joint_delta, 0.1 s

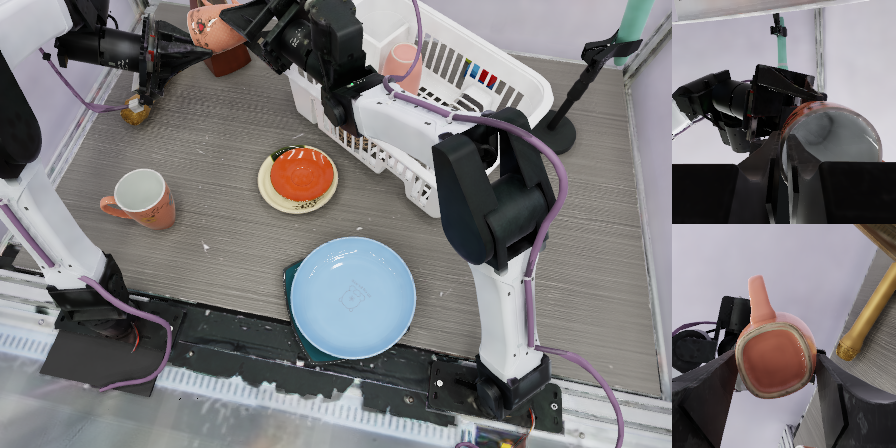R joints 42 124 94 30 -13 66, 427 180 252, 57 82 0, 33 -23 -92, 58. L joints 15 107 84 -61 68 -89, 390 234 223, 28 -88 -37, 96 26 11, 6. Camera -98 -68 715, 43 8 -90, 19 -98 1

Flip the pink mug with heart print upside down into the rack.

R499498502497495500459 L500502503497498499527
